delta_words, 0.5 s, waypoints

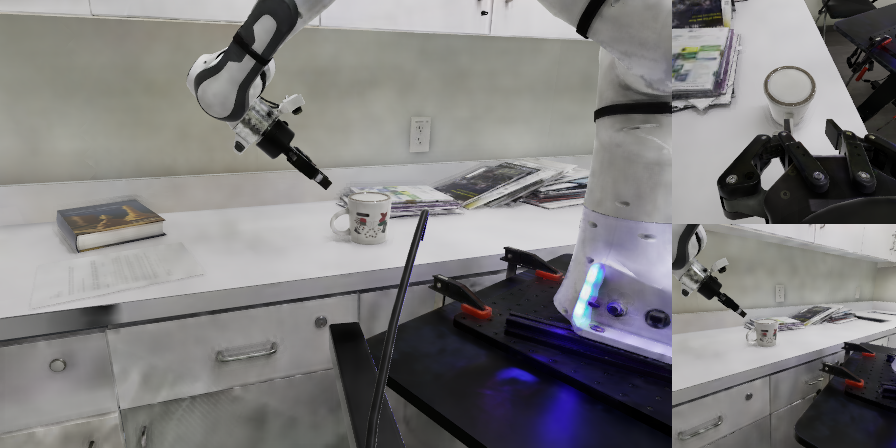R -26 186 943, 74 66 12, 16 0 -99, 50. Camera 334, 0 29 96, 100 0 0

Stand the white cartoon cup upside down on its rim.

R right 1 up 2 near 1 tipaway 0 open 1
